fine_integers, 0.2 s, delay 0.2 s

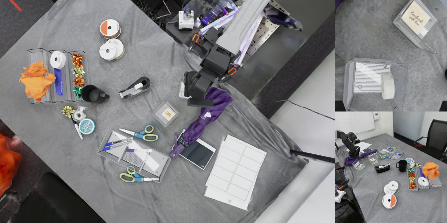R 270 10 134, 30 -8 -95, 61 -75 25, 35. Camera 460 61 843, -4 -4 -100, -69 73 0
27041,1021,13357,27555,10229,3829,3472

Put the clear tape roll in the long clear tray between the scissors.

27904,1459,8741,27745,10039,3377,3411
